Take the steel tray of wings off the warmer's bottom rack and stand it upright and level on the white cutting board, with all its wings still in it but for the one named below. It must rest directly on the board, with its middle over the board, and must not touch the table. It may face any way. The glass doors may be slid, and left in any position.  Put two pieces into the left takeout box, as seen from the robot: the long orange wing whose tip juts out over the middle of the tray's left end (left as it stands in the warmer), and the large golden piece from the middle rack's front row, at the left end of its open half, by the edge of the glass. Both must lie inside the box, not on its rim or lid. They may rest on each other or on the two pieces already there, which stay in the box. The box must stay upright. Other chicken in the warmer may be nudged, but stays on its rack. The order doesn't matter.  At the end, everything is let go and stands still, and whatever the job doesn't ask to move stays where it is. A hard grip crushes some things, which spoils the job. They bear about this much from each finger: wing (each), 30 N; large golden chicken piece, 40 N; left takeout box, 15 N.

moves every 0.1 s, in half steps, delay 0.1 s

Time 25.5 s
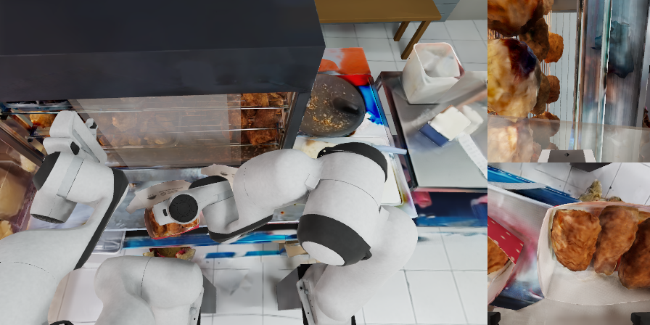C563 R454737333481592535409496459078e545616292 L398670370507512599495401512000e431622225

R532470526504424503500 L674504536496516513500
R530472526504426503500 L638504535496516513500
R523476518504438503500 L608504534496514513500
R521480516504448503500 L574504532496512511500
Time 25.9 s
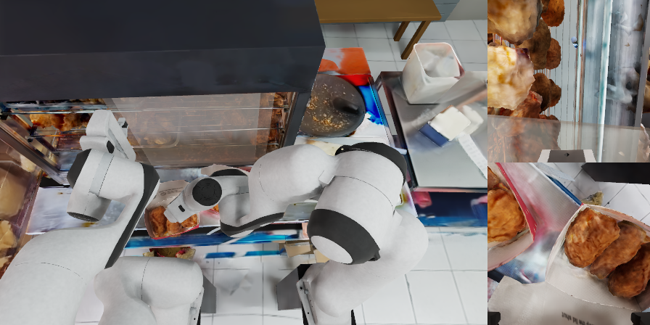C563 R458733336467591527429495429078e550614292 L419670371510512599496401512000e436622223

R520484514504458501500 L557504531496508511500
R518488513504464501500 L551504532496508511500
R514492513504476501500 L551504532496508511500e503478537
R510496512504486501500 L555504532496508511500
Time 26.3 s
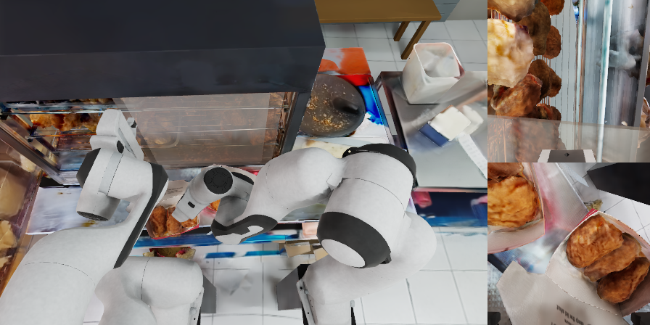C563 R460730337462590520445496416078e553613291 L424670371510512599496401512000e438622223

R506500509502492502500 L557504533496508511500
R503500507 L559504531496508511500
R501500506 L553504532496510511500
R501500508 L545504531496510511500
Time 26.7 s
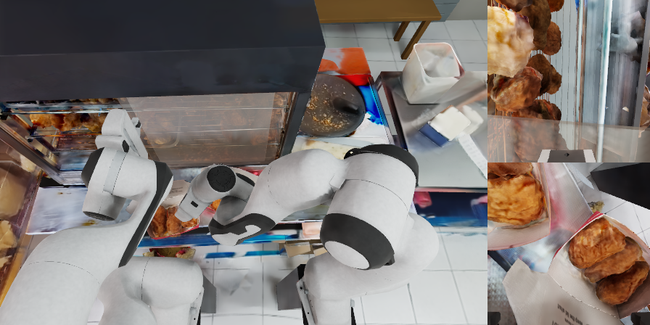C563 R461730338461590520449497414078e554613290 L427670371510512599496401512000e439622223

R501502506 L530506516496510511500
R499502504 L520508500496508509500
L506516479496508509500
R496502499 L493524458496508509500
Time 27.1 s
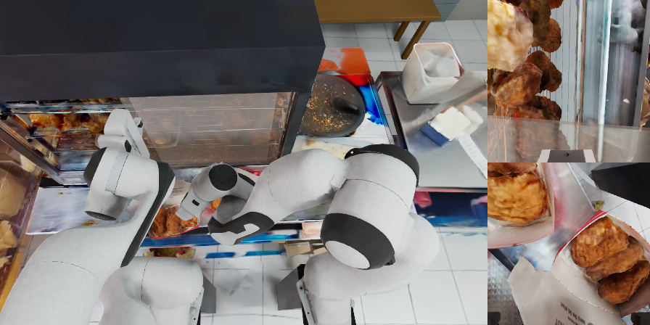C563 R461730339461590520450497414078e554613290 L428670371510512599497401512000e438622222

R496504499 L467548455496508509540
R498504500 L443566457497504508540
R498504500 L421586465499504506540
L411598476499504504540
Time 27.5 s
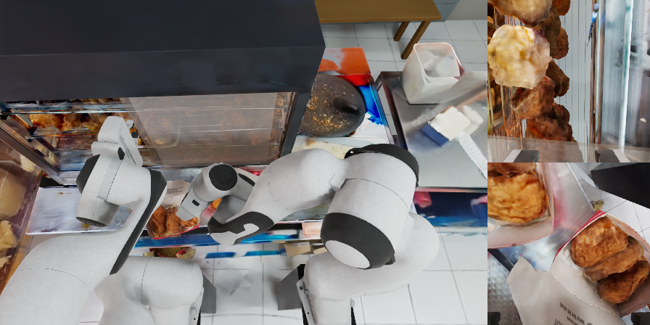C563 R461730339460590519450496414078e554613291 L421676368512514598499401514040e435624221

L411610488501504504531
L413616496501502506514
L431622508503502509500
L448626517502502511500
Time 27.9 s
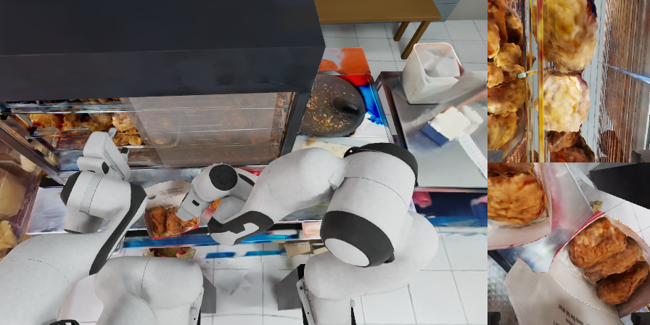C563 R461730338460590519450496414078e554613291 L408689366513510599496401510077e431621227

L469624525502504511500
L482620531502504511500
L492600531502504513500
L495580530500504512500
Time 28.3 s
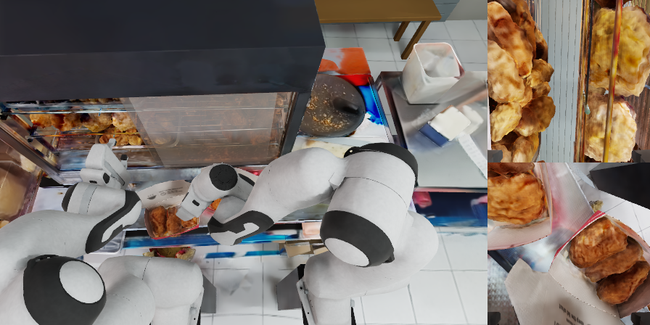C563 R461730339460590519450496414078e554613291 L403703368512504599495400505077e428613246

L496554522498502512500
L497534514496502509500
L501518508496502509500
L503510505499502508500
